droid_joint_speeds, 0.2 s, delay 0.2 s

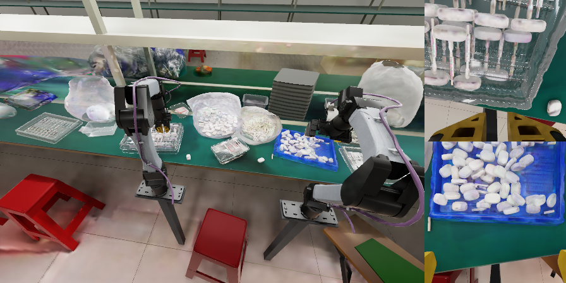R joints -9 59 63 -65 -1 -1, 238 -347 208, 47 -7 -88, -14 -99 0, 92. L joints 13 92 74 -74 1 -5, 266 368 120, -4 -2 -100, 30 -95 1, 11. Camera -344 25 692, 70 11 -70, 15 -99 0

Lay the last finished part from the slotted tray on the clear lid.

[0.00, 0.00, 0.00, 0.00, 0.00, 0.00, 0.01, 0.05, 0.05, -0.16, 0.24, -0.01, 0.16, 0.89]
